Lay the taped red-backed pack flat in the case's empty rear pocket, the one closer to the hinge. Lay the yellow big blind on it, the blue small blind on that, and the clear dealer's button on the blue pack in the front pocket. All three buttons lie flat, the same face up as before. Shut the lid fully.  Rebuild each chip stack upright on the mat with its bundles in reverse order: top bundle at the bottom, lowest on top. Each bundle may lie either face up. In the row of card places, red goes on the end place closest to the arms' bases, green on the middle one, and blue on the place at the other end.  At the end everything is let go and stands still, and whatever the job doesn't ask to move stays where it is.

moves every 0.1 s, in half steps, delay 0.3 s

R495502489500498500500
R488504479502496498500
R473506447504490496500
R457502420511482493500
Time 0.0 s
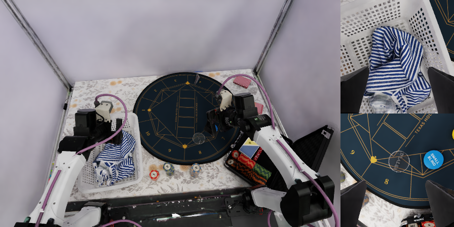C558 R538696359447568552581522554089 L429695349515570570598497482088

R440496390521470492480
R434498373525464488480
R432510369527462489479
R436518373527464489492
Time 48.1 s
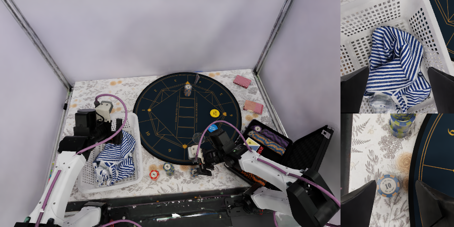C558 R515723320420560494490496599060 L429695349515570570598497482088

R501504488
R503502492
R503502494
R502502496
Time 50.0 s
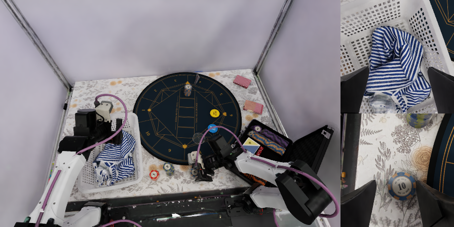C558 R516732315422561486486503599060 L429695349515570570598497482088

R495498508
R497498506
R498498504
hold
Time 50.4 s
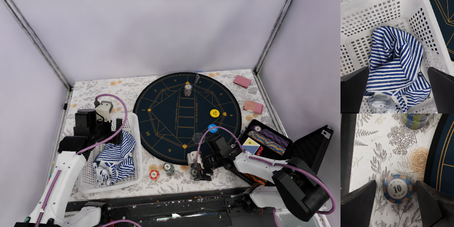C558 R515733316421560488485501599060 L429695349515570570598497482088

hold
hold
hold
hold
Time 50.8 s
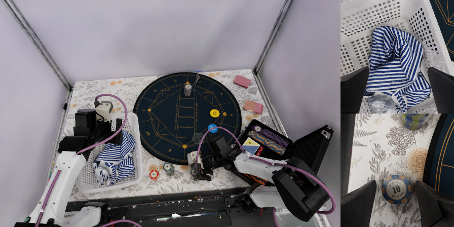C558 R515733317420559488486500599060 L429695349515570570598497482088

hold
R500500500500500500466
R500500500500500500466
R500500500500500498476
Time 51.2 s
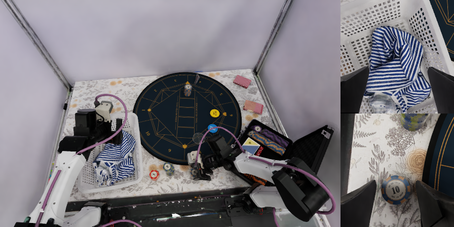C558 R515733317420559489486500599060 L429695349515570570598497482088

R502500500500500498487
R502500500500500498487
R502500502500500498487
R502486504
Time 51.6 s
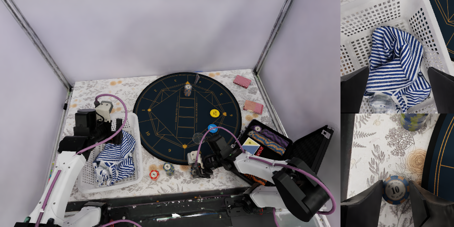C558 R515732317420559489486500599040 L429695349515570570598497482088

R502472504
R500452538502508500490
R495434578504516502490
R491428632504530502490
R495434660502540500490
R498448673498550498490
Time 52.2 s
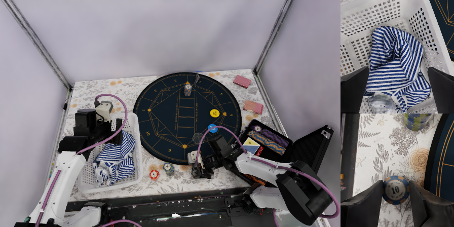C558 R515730317421560489487501599040 L429695349515570570598497482088

R501454677498558498490
R501456683498566500490
R500452695502572502490
R499448703506576503490
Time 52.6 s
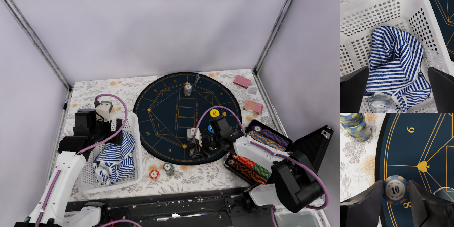C558 R515720340420560506507500600040 L429695349515570570598497482088

R500446709508580503490
R502444713508584503490
R506446716508586505490
R510448716508584505490
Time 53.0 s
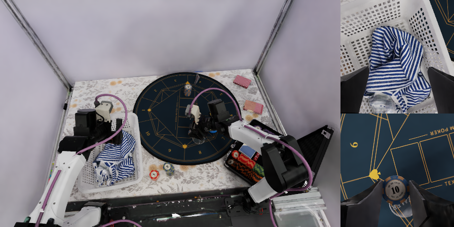C558 R515716365427562528538502593040 L429695349515570570598497482088

R514450714510584505490
R518454711510578503490
R523460701506574503490
R527472679504564502490
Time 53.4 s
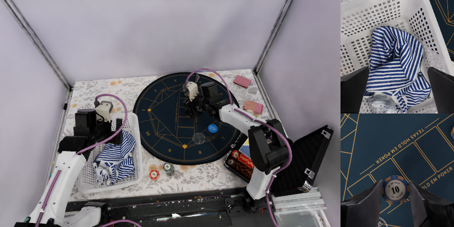C558 R513711394442562553568501573040 L429695349515570570598497482088

R529482659502554500490
R531516613500542500490
R529544579500530498490
R528550541498520498490
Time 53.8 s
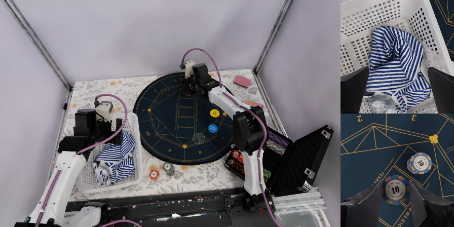C558 R512706420458559569585500552040 L429695349515570570598497482088

R523538528502514498490
R517508528508510501490
R518498526508510501490
R518498526508510501490
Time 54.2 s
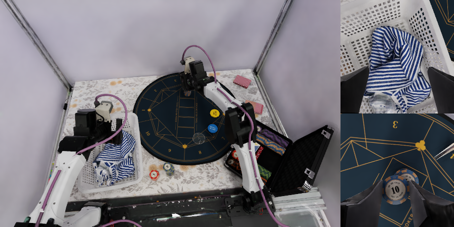C558 R514713432468562572592500540040 L429695349515570570598497482088

R518498526508508501490
R516498526508508501490
R516498526508508501490
R514498523508508501490
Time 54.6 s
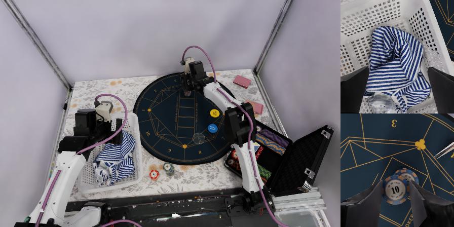C558 R514714432469562572592501539040 L429695349515570570598497482088

R512498519506506501490
R507498511
R502498504
hold
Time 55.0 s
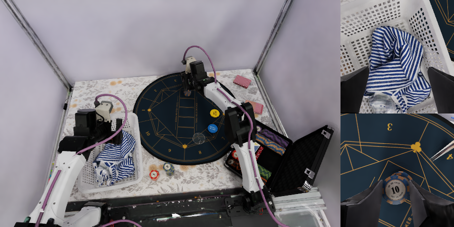C558 R515714434471560574593500536040 L429695349515570570598497482088

hold
R496498500
R496498500
R496498500
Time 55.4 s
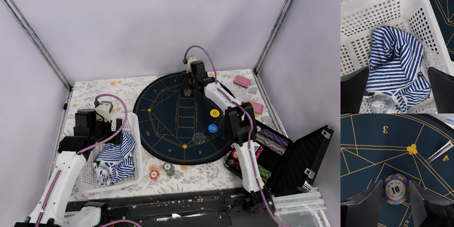C558 R516714435472559576594500535040 L429695349515570570598497482088

R496498500
hold
R498498498
hold
R498498498
R498498498500498500521
R498498498500498500521
R498496498500498500519
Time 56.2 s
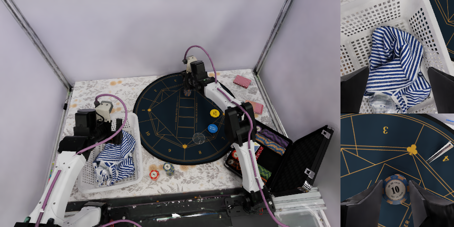C558 R516714435472559576594500535040 L429695349515570570598497482088

R498496498
R498480498
R498464498
R498442498
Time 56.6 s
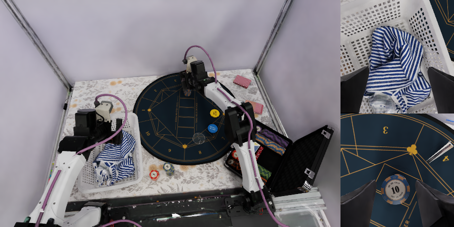C558 R516714435472559576594500535060 L429695349515570570598497482088

R500430496
R492442459496496498500
R485460422492492495500
R474482369489482493500
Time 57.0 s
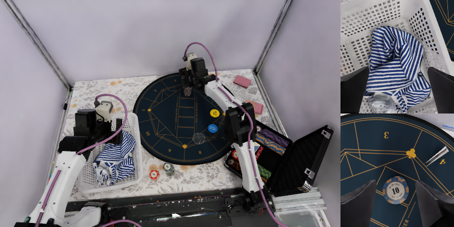C558 R516708436472558577594500535060 L429695349515570570598497482088

R460472333490474495500
R447456318496468498500
R442448326504462500500
R444458330504458500500
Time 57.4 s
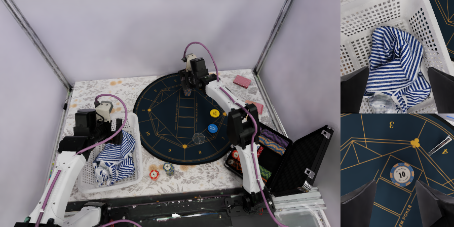C558 R515707426471564572593500538060 L429695349515570570598497482088

R448478330500456498500
R450494326498454496500
R451500323497452494500
R453504319497450494500
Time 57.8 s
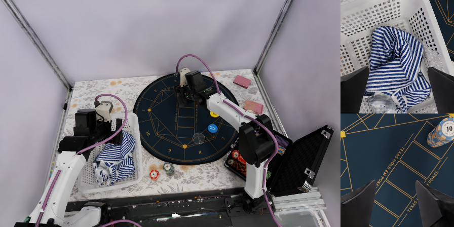C558 R508703401462566565586500551060 L429695349515570570598497482088

R455504319495452493500
R459514315493454491500
R464522314493456489500
R468532314493460487500
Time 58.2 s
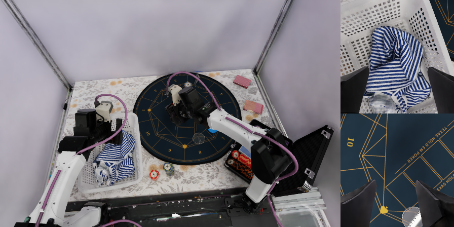C558 R497702372449569552571499570060 L429695349515570570598497482088

R475538317493464487500
R485542344493474487500
R492546371495486489500
R506548420497496492500
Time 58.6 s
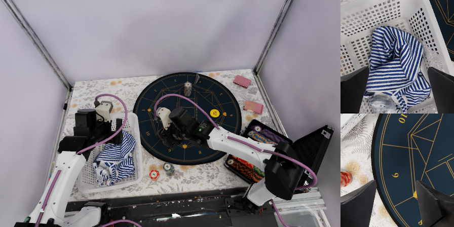C558 R488703344440571537552499586060 L429695349515570570598497482088

R512548455499502494500
R515530487500506498500
R510514501502508502500
R510506503502506502500
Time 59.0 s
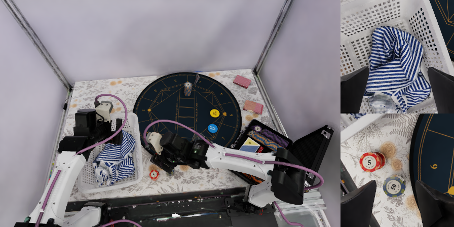C558 R483710323440575526539499592060 L429695349515570570598497482088

R510508501
R514510497
R514510497
R512508497
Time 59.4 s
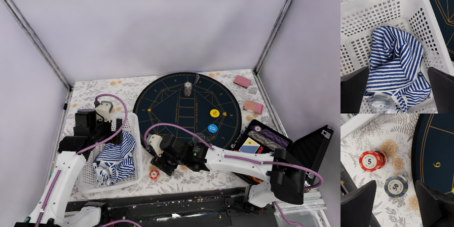C558 R483711323440575528541499591060 L429695349515570570598497482088

R506498499
R500494500
hold
hold
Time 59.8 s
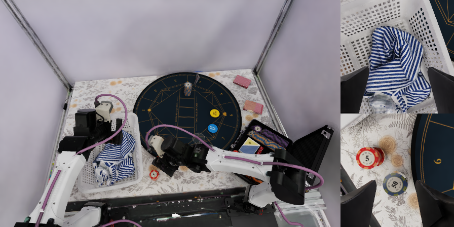C558 R485713323441576528542499591060 L429695349515570570598497482088

hold
hold
hold
hold
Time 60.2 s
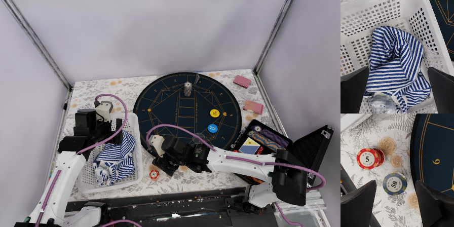C558 R485712323440575529543499590060 L429695349515570570598497482088

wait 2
R500512496
R501522494
R501540494
R498552496
R496546500
R492538501
R490520503
R490510503
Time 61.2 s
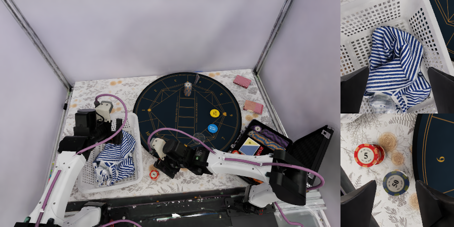C558 R486716322441575529542499591060 L429695349515570570598497482088

R494508503
R496510502
R498512502
R500514500
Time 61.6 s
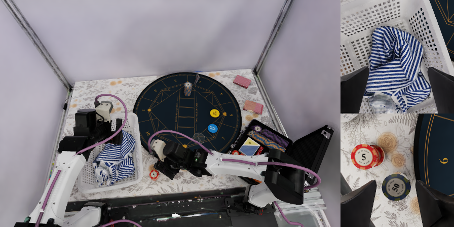C558 R486719322440575529542499591060 L429695349515570570598497482088

R500512500
R500506500
hold
hold
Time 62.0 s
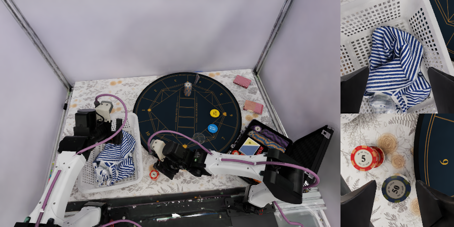C558 R485720322440575529542499591060 L429695349515570570598497482088

hold
R500500500498500500466
R500500500498500500466
R500500500498500500475
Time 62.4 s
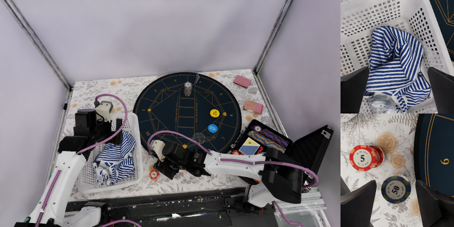C558 R485721322441575529543499590060 L429695349515570570598497482088

R500500500498498500487
R500500500498498500487
R500500500500498500487
R500484500
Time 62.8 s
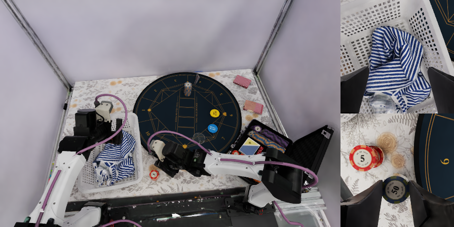C558 R485721322441575529543499590040 L429695349515570570598497482088

R500470500
R514456542500506500490
R526444583500512500490
R539446638502526504490
R546454669506532505490
R550476674504534502490
R550490670504534500490
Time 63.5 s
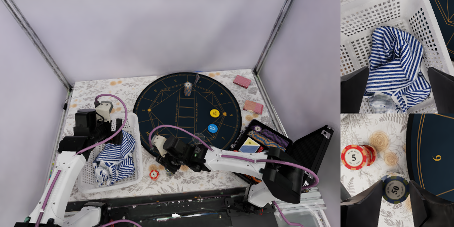C558 R488718328444577531548500588040 L429695349515570570598497482088

R548492671504536500490
R548488675506540503490
R547488679508540505490
R549492681508542503490
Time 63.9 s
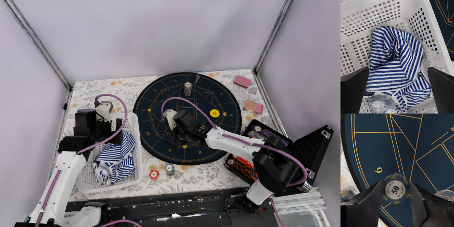C558 R497717353451577542565500576040 L429695349515570570598497482088

R551500678508540503490
R551506678508538503490
R540524630508528503490
R530540589506518503490
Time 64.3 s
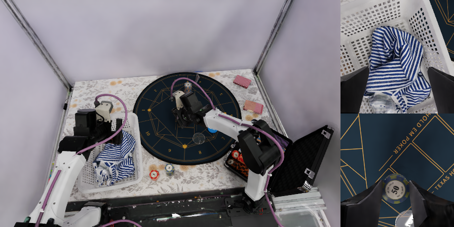C558 R506720379462577551580500560040 L429695349515570570598497482088

R512534543506508503490
R497516528510504503490
R494494524512502505490
R496494516508502503490
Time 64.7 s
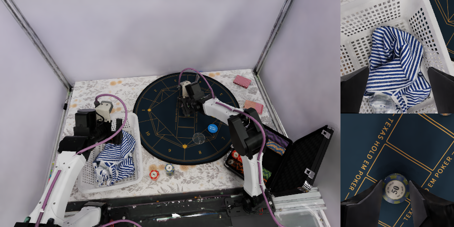C558 R514728400471578556589500546040 L429695349515570570598497482088

R499494512506502503490
R499494508
R499494508
R499496506
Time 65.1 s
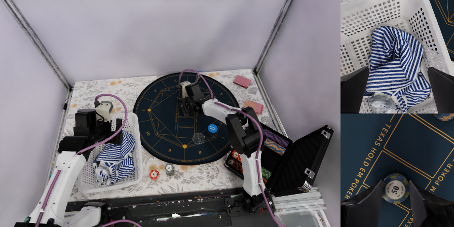C558 R514731403471576558589500545040 L429695349515570570598497482088

R499496506
R502496504
R502496502
hold
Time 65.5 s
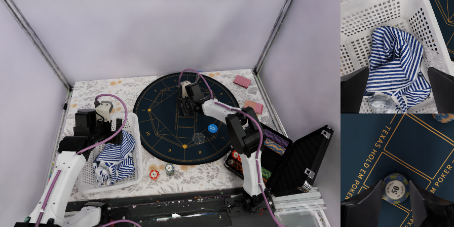C558 R513731403470575559589500545040 L429695349515570570598497482088

hold
hold
R500496500500500498521
R500496502500500500521
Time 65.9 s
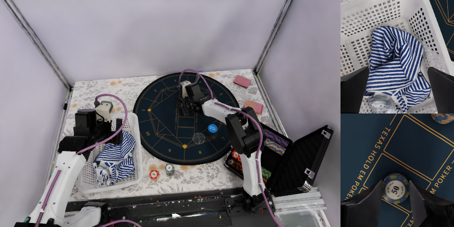C558 R513731404470575559589500545040 L429695349515570570598497482088

R500496500500500500519
R502496502
R500480500
R498464500
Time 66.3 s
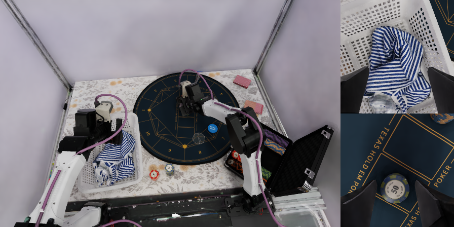C558 R513731404471575560590499544059 L429695349515570570598497482088

R498442500
R498418500
R487410471502494500500
R476414435504488502500
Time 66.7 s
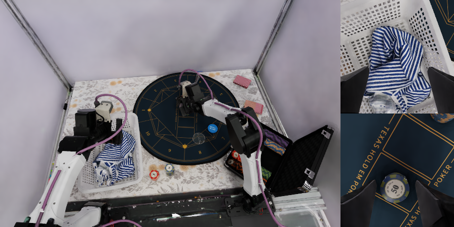C558 R514731403471576559590499544060 L429695349515570570598497482088

R463424384502474500500
R451446345500464500500
R444464326498452498500
R444474324498446498500
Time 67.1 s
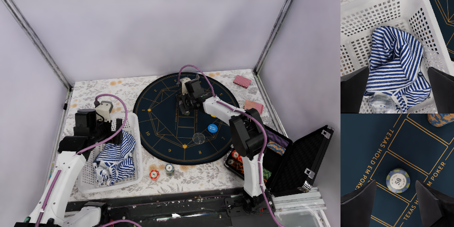C558 R512722400470575559589499546060 L429695349515570570598497482088

R444476328500440498500
R444476330500436500500
R442478328500434500500
R444484324500434500500
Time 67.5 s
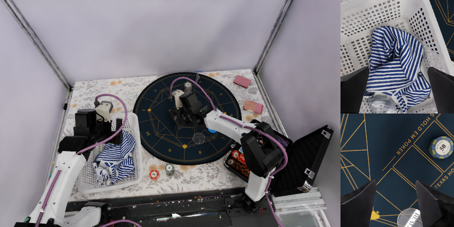C558 R503716375459575552578499563060 L429695349515570570598497482088

R449492322498438498500
R453500321498444496500
R461510344496454496500
R471520367496464496500
